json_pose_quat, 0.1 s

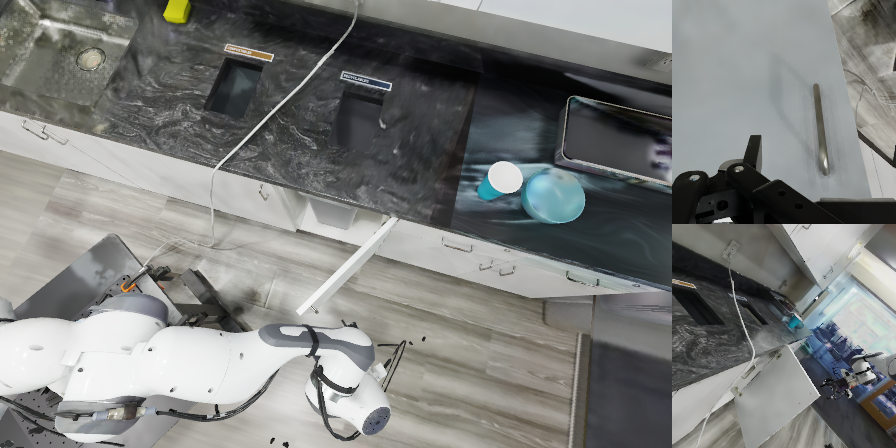R 482 -445 -63, 13 51 -85, -97 23 -1, 88. Camera 538 -408 940, 19 18 -97, 70 -72 0
{"arm": {"position": [0.482, -0.445, -0.063], "rotation": [0.217, -0.597, 0.754, 0.168], "gripper": 0.088}}

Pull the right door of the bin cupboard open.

{"arm": {"position": [0.479, -0.443, -0.063], "rotation": [0.218, -0.596, 0.753, 0.170]}}
